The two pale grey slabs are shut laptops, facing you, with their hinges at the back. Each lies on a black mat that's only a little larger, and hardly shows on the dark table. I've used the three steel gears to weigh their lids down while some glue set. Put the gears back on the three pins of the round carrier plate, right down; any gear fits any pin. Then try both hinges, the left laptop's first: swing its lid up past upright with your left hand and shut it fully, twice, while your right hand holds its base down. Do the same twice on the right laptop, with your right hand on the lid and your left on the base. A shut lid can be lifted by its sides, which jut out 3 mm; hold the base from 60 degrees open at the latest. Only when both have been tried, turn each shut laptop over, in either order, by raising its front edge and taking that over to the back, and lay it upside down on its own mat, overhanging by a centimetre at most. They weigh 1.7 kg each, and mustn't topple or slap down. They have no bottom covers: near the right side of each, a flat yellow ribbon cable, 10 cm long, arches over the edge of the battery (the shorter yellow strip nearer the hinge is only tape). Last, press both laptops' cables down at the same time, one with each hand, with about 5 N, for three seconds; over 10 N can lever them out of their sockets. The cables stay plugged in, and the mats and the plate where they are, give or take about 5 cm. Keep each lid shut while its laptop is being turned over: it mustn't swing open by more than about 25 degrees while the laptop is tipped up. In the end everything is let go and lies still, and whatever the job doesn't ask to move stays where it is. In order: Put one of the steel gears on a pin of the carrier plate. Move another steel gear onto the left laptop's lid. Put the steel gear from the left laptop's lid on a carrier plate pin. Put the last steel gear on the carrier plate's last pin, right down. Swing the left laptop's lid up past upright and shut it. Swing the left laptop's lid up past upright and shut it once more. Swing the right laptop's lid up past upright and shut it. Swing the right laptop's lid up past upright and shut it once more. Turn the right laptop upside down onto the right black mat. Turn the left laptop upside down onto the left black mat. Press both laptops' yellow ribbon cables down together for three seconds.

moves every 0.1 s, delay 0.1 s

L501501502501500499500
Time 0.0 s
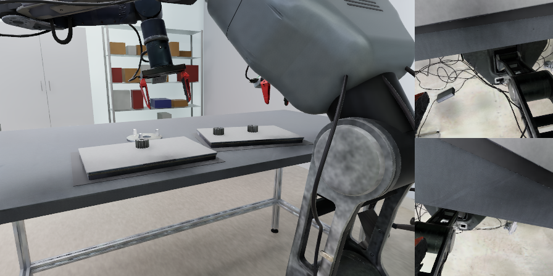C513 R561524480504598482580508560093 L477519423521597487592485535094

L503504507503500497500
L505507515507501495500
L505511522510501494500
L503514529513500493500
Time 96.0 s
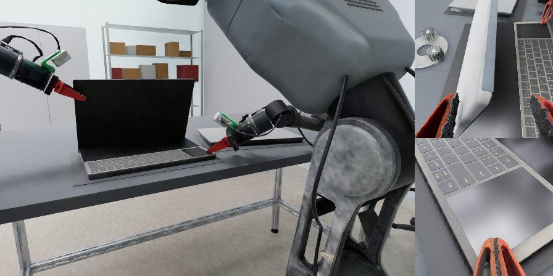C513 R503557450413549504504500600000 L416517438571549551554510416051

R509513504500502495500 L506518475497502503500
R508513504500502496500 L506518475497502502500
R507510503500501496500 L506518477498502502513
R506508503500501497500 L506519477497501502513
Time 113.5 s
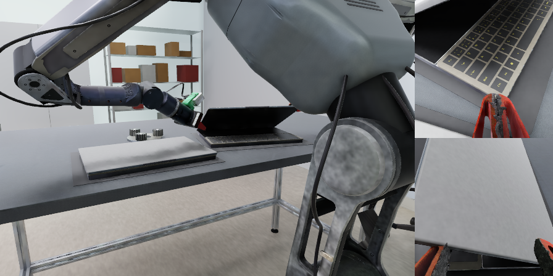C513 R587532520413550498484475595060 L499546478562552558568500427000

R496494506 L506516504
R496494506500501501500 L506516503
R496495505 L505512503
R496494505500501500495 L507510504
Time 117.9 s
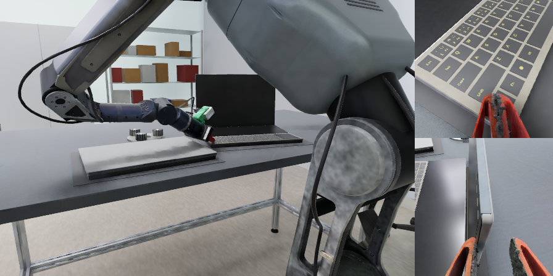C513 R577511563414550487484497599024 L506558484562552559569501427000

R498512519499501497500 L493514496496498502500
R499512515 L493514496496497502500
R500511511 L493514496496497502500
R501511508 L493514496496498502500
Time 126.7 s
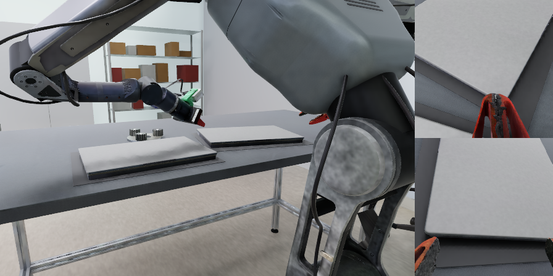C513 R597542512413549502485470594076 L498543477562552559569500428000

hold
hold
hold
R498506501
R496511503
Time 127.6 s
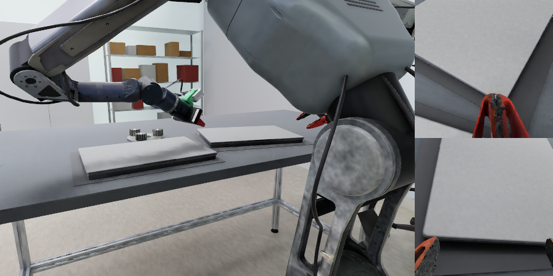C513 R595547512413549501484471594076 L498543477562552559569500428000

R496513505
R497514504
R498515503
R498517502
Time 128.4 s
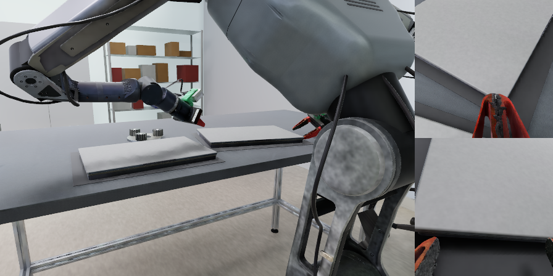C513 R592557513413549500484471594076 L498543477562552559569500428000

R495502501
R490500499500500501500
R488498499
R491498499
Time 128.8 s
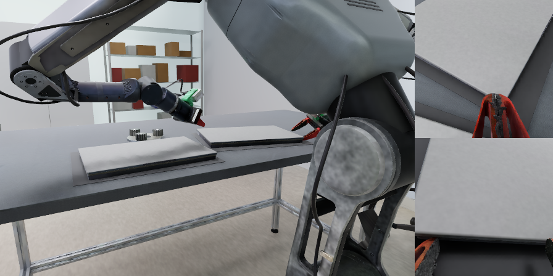C513 R591558512413549500484471594076 L498543477562552559569500428000

R492497500
R490489500499500504500
R488481500498499506500
R488472502498499505500
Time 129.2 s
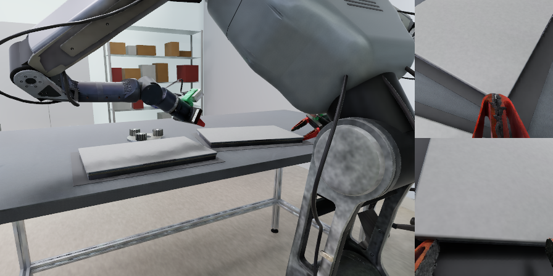C513 R591557512414550500483471594076 L498543477562552559569500428000

R489464503499500505500
R489464504500500505500
R489468504500500505500
R489478504500500505500
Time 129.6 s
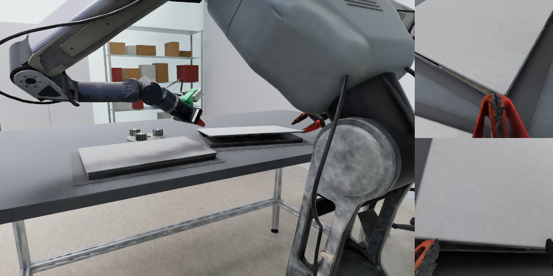C513 R590550513414551500483472595076 L498543477562552559569500428000

R489483503500500506500
R491492504500500504500
R493498505500501502500
R494504506500501500500
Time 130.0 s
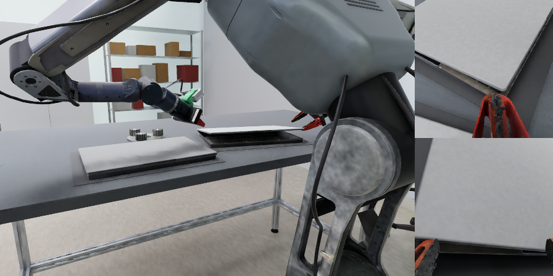C513 R590548513414551500483471594076 L498543477562552559569500428000

R490506506
R488506504
R490501503
R494498503
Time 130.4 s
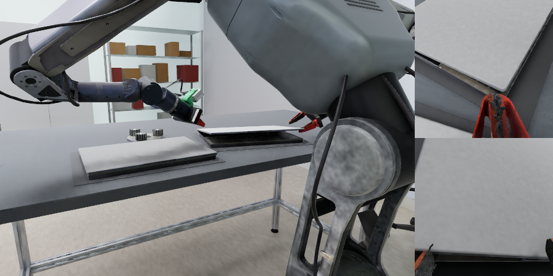C513 R588550513414551500483472594076 L498543477562552559569500428000

R495484506500500502500
R493471507499500503500
R492461510499500504491
R492458512499500504491
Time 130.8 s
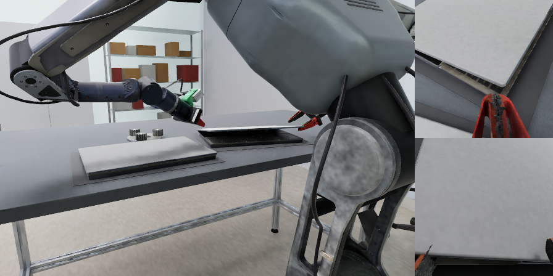C513 R587547514415552499483474595075 L498543477562552559569500428000

R492459516499501503488
R492461519500501503492
R493471516501501503495
R494483512502501503500
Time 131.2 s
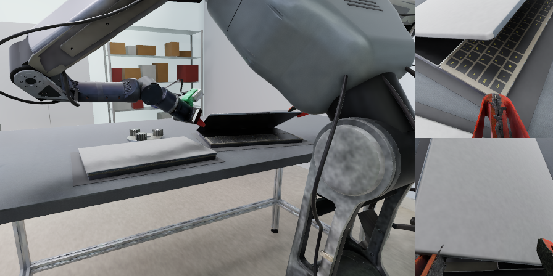C513 R587536517414552497483477596063 L498543477562552559569500428000

R494491509502501502500
R495493508
R495492507
R494492507
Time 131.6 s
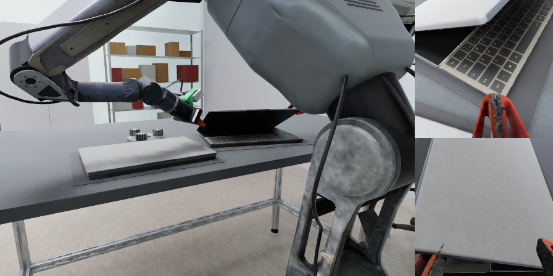C513 R586535517414551497482475595063 L498543477562552559569500428000

R495493507
R495493507
R495493507
R494492508500502502494 L502505502
R495492507499502502494 L504511503501501500500
R495491507 L505515504
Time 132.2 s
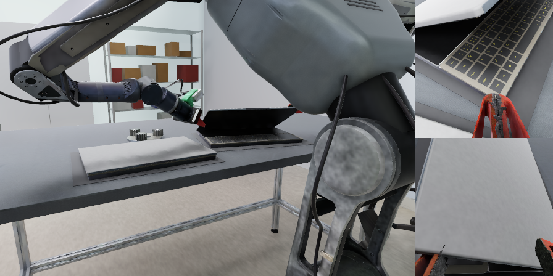C513 R586534518414551497483476595061 L498543477562552559569500428000

R495491508 L506516505
R495491508 L506515505
R495492508 L507514504
R495492507 L506515504
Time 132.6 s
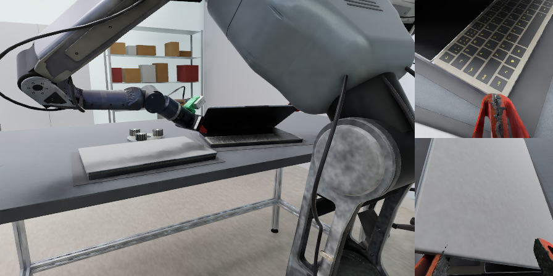C513 R586532519414551497483476596059 L500549478562552559569500428000

R495492507 L505513504
R495492508500501501495 L507511506
R495491508500501501495 L510509508
R495490509 L513508509
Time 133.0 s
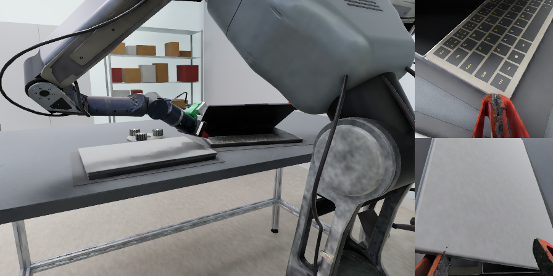C513 R586531520414551497483477596057 L501554480562552559569500428000

R495490510 L513509509
R495491510 L510508507
R495489511500501501495 L506511505
R495487514500502501495 L502514503499499501500
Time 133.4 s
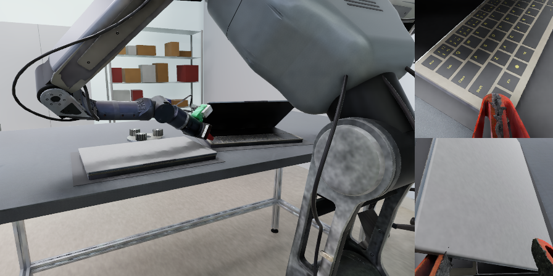C513 R586529521414551497483478596055 L505556482562552559569500427000

R494485517501502501490 L499513501498499502500
R494485518500502501492 L497511500498499502500
R494485519501501501495 L493514498497498503500
R493485519 L491516498496497504500
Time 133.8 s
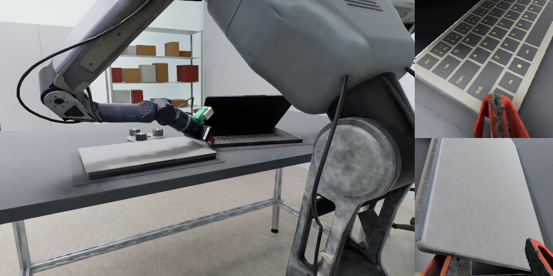C513 R585524524414551496483480597047 L506558483562552559569500427000

R493486519501501501486 L491515498497498504500
R493487520501502501486 L492515498497498503500
R493488522501502501492 L492515498497498503500
R493489523 L492515498496498503500
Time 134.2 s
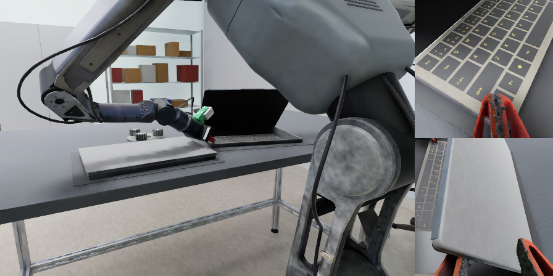C513 R584520528414551494483482597035 L506558483562552559569501427000

R493490523 L492515497496498503500
R493490523 L492514498496498503500
R494490523501502500500 L492515498497497503500
R495491520 L492515498497498503500
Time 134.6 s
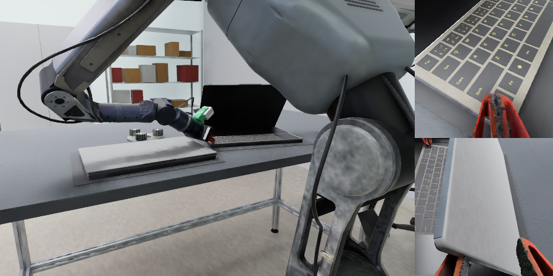C513 R582517532414551494483483597034 L506558483562552559569500427000

R495493521502502501492 L492515497497498503500
R494494522500502501492 L492515497496498503500
R494494524500503500495 L492515497496498503500
R494495525501503500500 L492515497496497503500
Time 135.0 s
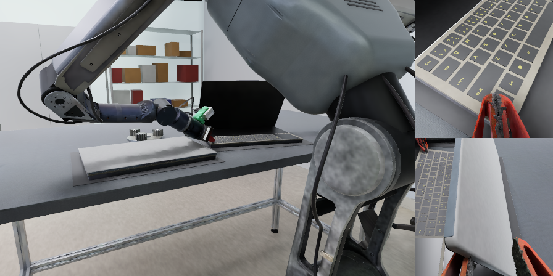C513 R581514537414551492483485597028 L506558483562551559568501427000

R495495525501502500500 L492515497496497503500
R495496524500502500500 L492515497496498503500
R495496525 L492515497496498503500
R496497521501502499500 L492515497496498503500
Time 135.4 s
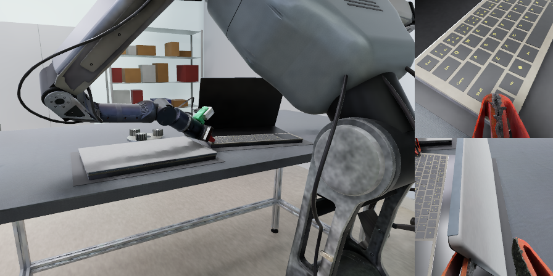C513 R580512543414550492483488598028 L506558484562551559569501427000

R496499521500502499495 L492515497496498503500
R496500522500502499495 L492515497496498503500
R496501525500502499500 L492515497496498503500
R496501524499502499500 L492515497496498503500
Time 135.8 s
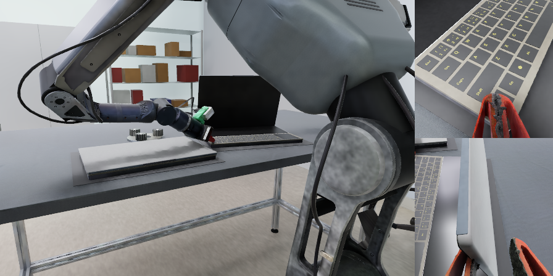C513 R578511548414551490483490598025 L506558483562551559569501427000

R496502524 L492515497496498503500
R497502523500502499500 L492515497496498503500
R497503523499502499500 L492515497496498503500
R498503521 L492515497497498503500
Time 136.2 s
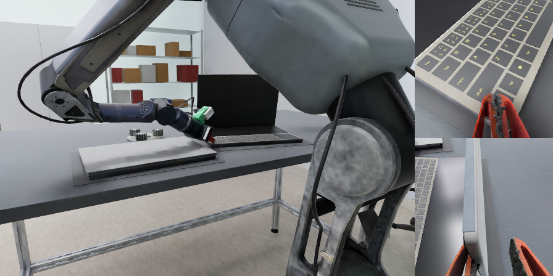C513 R577511554415551488483494598024 L506558483562552559568501427000

R498504520500502499500 L492515497497497503500
R499506520499502498500 L492515497496497503500
R498507522 L492514497496498503500
R498508523500502498500 L492515497496498503500
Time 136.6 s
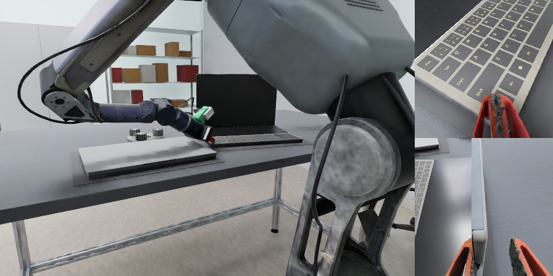C513 R576511559415551487483497598024 L506558484562551559569501427000

R499508522499502498500 L492515497496498503500
R499509522499502498500 L492515497496498503500
R499509521499502498500 L492515497496498503500
R500508517 L492515497496498503500
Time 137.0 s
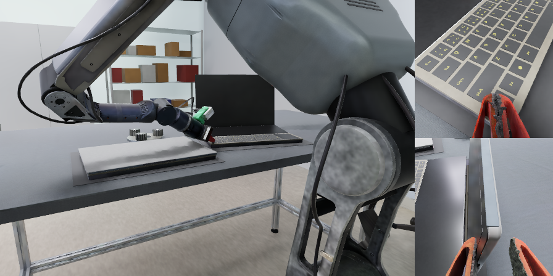C513 R574512565415551485483500598024 L506558484562551559569501427000

R500508513 L492515497496498503500
R501507511 L492515497496498503500
R502505503 L492515497496498503500
R503504494501500499500 L492515497497498503500
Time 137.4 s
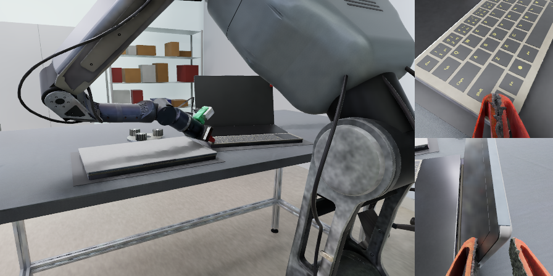C513 R574513568415551485483501599024 L506558484562552559568501427000

R504503490 L492515497497498503500
R505502486 L492515497496498503500
R507501485500500499500 L492515497496497503500
R508502484 L492515497496497503500
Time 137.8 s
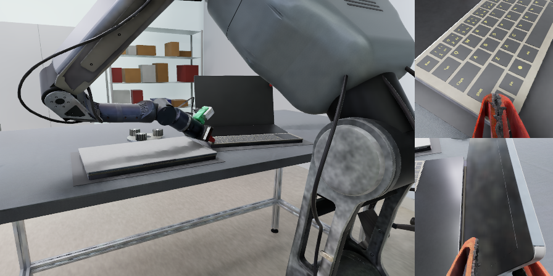C513 R572513565415551486483498599024 L506558484562552559568500427000

R508502481498499498500 L492515497497498503500
R508502479498498498500 L492515497497498503500
R506503485 L492515497497498503500
R507504485 L492515497497498503500
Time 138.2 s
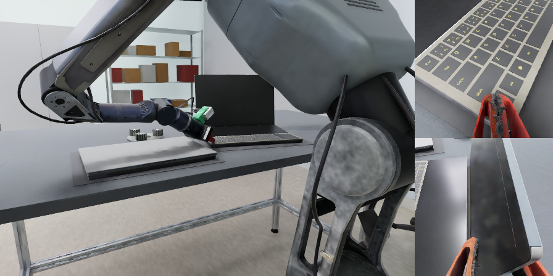C513 R573512561415551487484498599024 L506558484562551559569500427000

R507505482500499499500 L492515497496498503500
R508506478 L492515497496498503500
R508507477500498499500 L492515497496498503500
R508508478 L492515497497498503500
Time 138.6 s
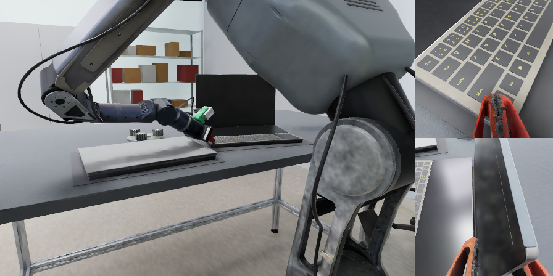C513 R574511557415551488484496599024 L506558484562552559569500427000

R509508477500499499500 L492515497497498503500
R509509477 L492515497496498503500
R509509476499499499500 L492515497496498503500
R509510478500499498514 L492515497496498503500
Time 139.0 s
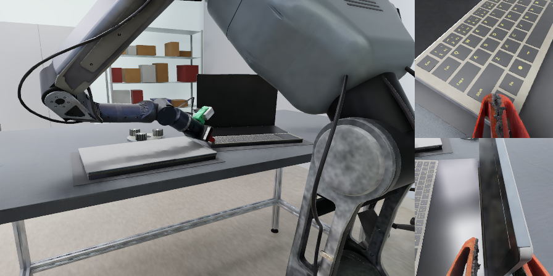C513 R576511551414551490484493599024 L506558484562552559569501427000

R509511477499498498514 L492515497496498503500
R509512477499498498508 L492515497496498503500
R509513477 L492515497497498503500
R509513476 L492515497497497503500
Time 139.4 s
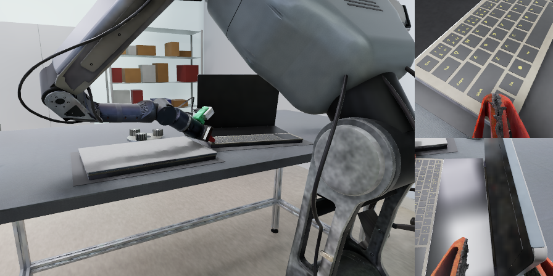C513 R577512545414550490484492598037 L506558484562552559568501427000

R509512478499499498500 L492515497496497503500
R509512478 L492515497496498503500
R509511478 L492515497496498503500
R508512478498499498513 L492515497496498503500
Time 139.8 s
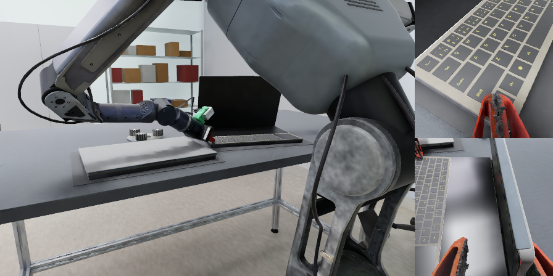C513 R578514539414551491484491598038 L507558484562551559569501427000

R508513479499499498513 L492515497496498503500
R509514480499499498507 L492515497496498503500
R509514479 L492515497496498503500
R509514480 L492515497496498503500
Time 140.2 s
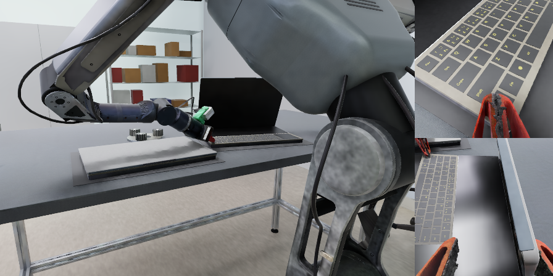C513 R579516534414550491483490598050 L507558484562551559569501427000

R508513480499500498500 L492515497496498503500
R508513480 L492515497496498503500
R508513480 L492515497496497503500
R508514481499500498514 L493512497497498502500
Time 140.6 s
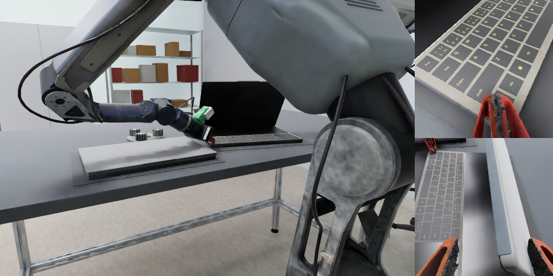C513 R580519528414551491484489598050 L507558484562551559568501427000

R508514482499500499514 L495510497498499502500
R508515482498500499508 L496508498
R509516482 L497506498498499501500
R508516483499500498500 L498504499499499501500
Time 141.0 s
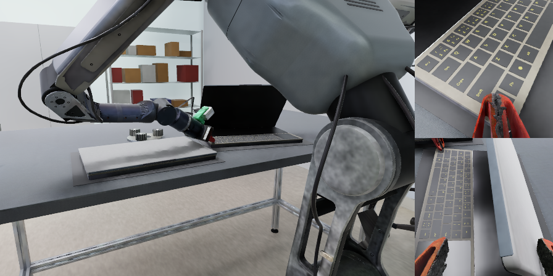C513 R582522523414550491483489598064 L507558484562551559569501427000

R508515483 L500502499500500500500
R508515483 L501500499
R508514484 L502498500
R508515485499500498512 L498498497
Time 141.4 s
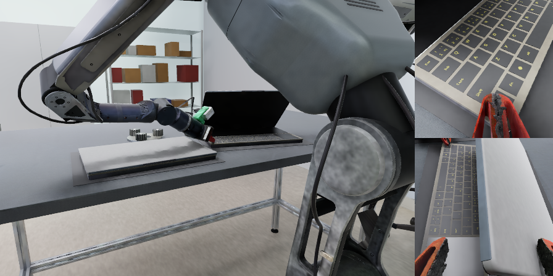C513 R583526518414550492484488598064 L507558484562552559569500427000

R507516485499500498512 L493498495
R507517486499501498507 L490498493
R507517487 L489499492
R508518486 L490498492
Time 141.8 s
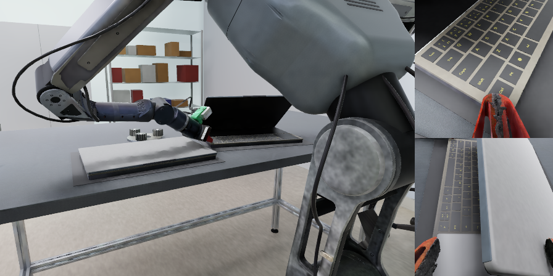C513 R584529514414550492483487598075 L504557482561552559569500428000

R508518486 L489498493
R507518486 L490497493
R507517486499500498500 L490497493
R506518487 L493498495
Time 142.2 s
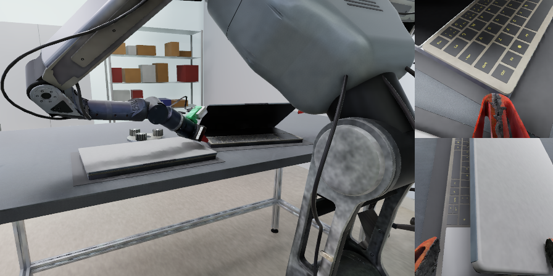C513 R585534510414551493484487598076 L500557479561553559569500428000

R506518488 L495500497
R505519489 L498500498
R504519489 L498500498
R505520489 L498500498
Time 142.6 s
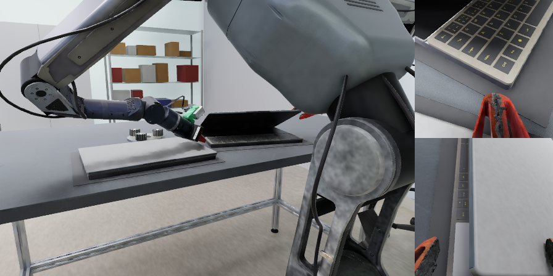C513 R586539507414550492483487598076 L498556478561553559569500428000

R505520489 L498500497
R505520490 L499501497
R505518490 L499501498
R505518492
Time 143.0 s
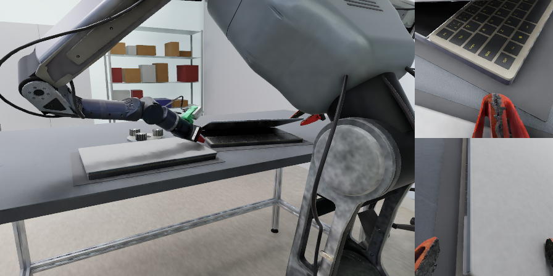C513 R586544504414550492483487598076 L497557477561553559569500428000

R506519493
R506521494
R506521494499500497500
R506521494499501497500
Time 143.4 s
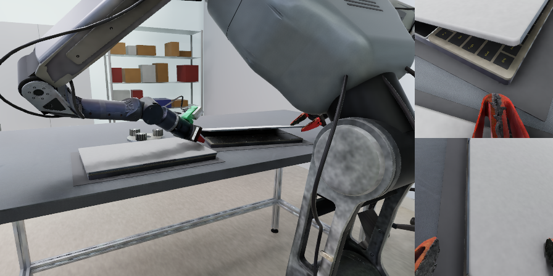C513 R586549502414550492483487598076 L498556477562552559569500428000

R506520495
R506521495
R506518495
R508517496499500496500
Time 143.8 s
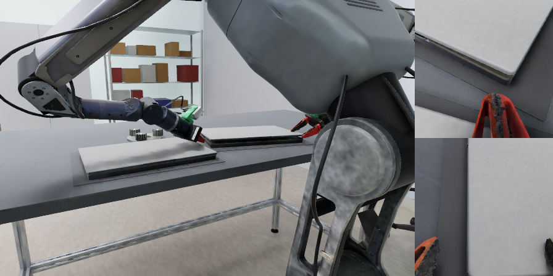C513 R587555501415551493484488598076 L498556477562552559569501427000

R512517498500501494500
R511515499500501494500
R513517499499502493500
R515519499499502492500
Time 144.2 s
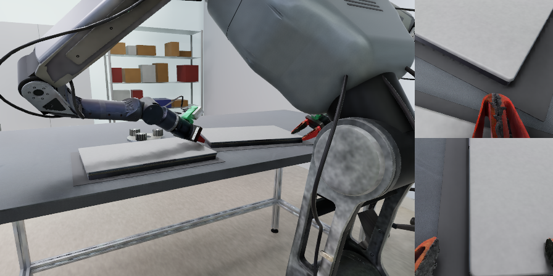C513 R587557501415552493484487598076 L498556477562552559569501427000

R515519499499502491500
R516520499499502491500
R518512503501502492505 L500495503502507503523
R519503506503501492505 L499490507504513506523
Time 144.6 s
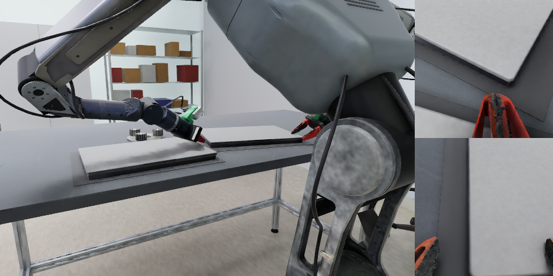C513 R587557501415552493484488598077 L498556476563552558567501426003

R520495509505501493508 L497486514504515507540
R521488513506501495505 L496486515504515508526
R516481512506501499508 L499486515504515508537
R511479510506500500505 L499486514504515508525
